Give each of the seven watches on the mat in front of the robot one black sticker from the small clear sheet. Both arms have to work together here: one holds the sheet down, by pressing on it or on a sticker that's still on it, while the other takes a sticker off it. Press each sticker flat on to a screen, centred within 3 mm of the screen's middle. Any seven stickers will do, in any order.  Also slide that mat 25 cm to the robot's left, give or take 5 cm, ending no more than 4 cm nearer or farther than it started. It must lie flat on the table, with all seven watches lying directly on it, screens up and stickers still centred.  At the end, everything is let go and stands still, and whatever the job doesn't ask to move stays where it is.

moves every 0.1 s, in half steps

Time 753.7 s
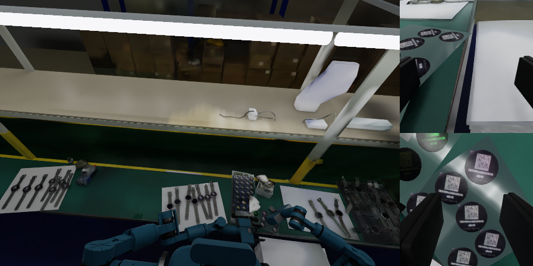C545 R621804369484595525583499555041e686741298 L606811348596527501501500400072e467758326

R567516468
R542522480
R519526488
R508530495
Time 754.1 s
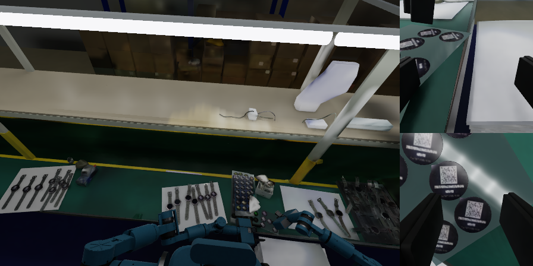C545 R629808365484595525584499555041e691738290 L606811348596527501501500400072e467758326

R502522498e505486506
R502514498e507480509
R504506502
hold
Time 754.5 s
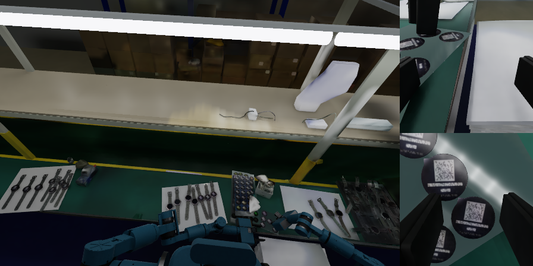C545 R629811364484596525583499555041e692737290 L606811348596527501501500400072e467758326

hold
hold
R502506498
R506514497
R504514500
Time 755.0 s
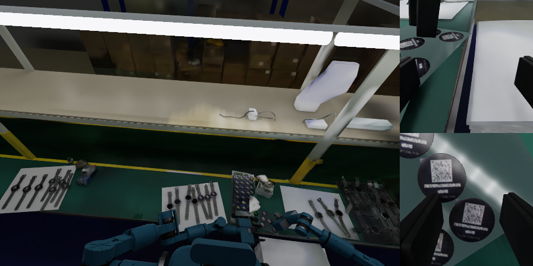C545 R630813365484595525584499555041e692737290 L606811348596527501501500400072e467758326

R500512500e503488510
R500506500498500500483e503486510
R504502502500502498483
R500500502500500498492
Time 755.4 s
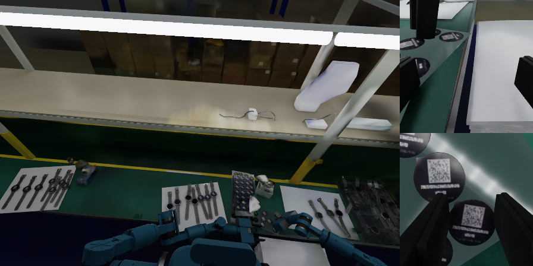C545 R630813365484595525584499554031e693735290 L606811348596527501501500400072e467758326

R500500498500500500493
R500500500500500500493
hold
hold
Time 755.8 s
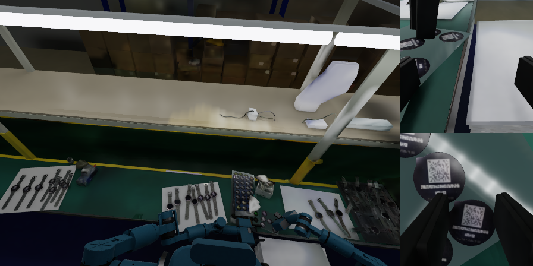C545 R630813365484596525584499554031e692735291 L606811348596527501501500400072e467758326

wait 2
R500496504
R501490508
R499482508
R498476504
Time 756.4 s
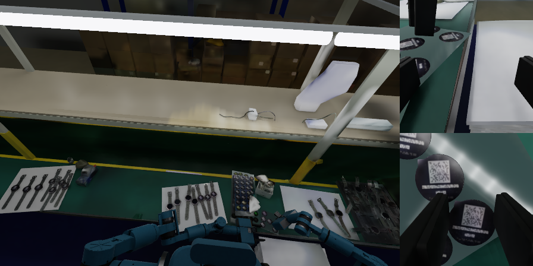C545 R630812365485596524584500555031e693734292 L606811348596527501501500400072e467758326

R506472503e512472505
R514472505e516466503
R512484505
R502496502
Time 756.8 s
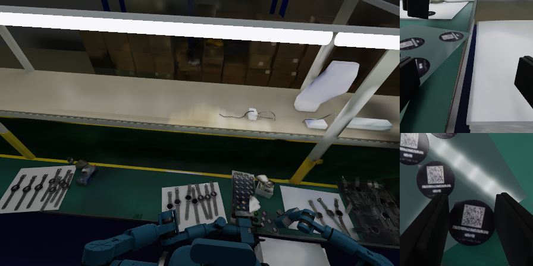C545 R631807366485596525584499554031e694730293 L606811348596527501501500400072e467758326

R500500500
hold
R493490511
R486480519
R456482528502498502490
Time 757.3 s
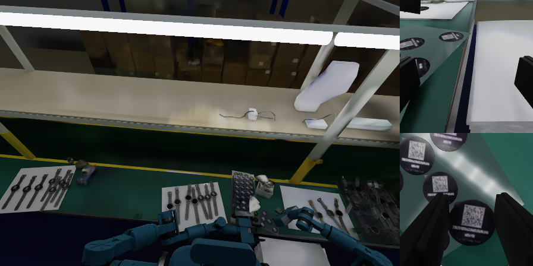C545 R628805369485596525584499555031e692730297 L606811348596527501501500400072e467758326

R429486532502494502490
R414488532502492502490
R410490532502494502490
R410492530502494502490
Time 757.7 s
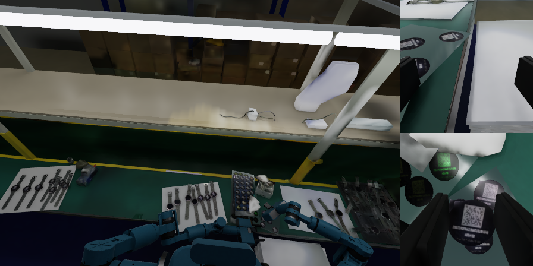C545 R611802375482595525581500558031e683734310 L606811348596527501501500400072e467758326

R410492532502494502490e437532556
R410494532502494502490e432534552
R406494532502494504490
R410494532502494502490
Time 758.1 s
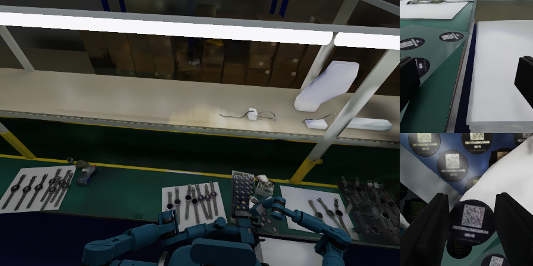C545 R592801382480595526579500561031e669739322 L606811348596527501501500400072e467758326

R412492532502492502490
R411492534502492502490
R411494534502494502490e421516541
R410494530502494502490e419520535
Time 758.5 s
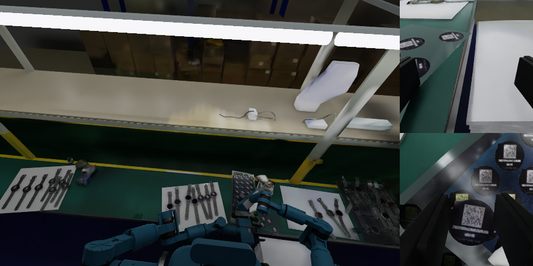C545 R573800390478594526576499565031e653740332 L606811348596527501501500400072e467758326

R408494526500494502490
R407494520502494502490
R407494516502494502490
R407496510500494502490
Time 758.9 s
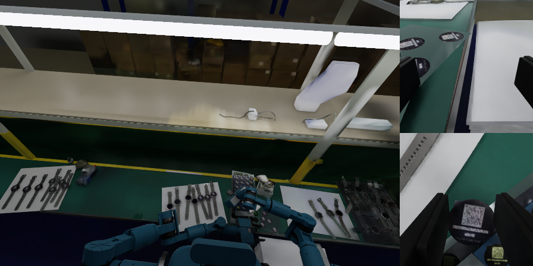C545 R554799395476593526573500568031e637741339 L606811348596527501501500400072e467758326

R404494508502492502490e417510515
R404496504502492502490e415514510
R402496499502494504490
R403496496502494502490
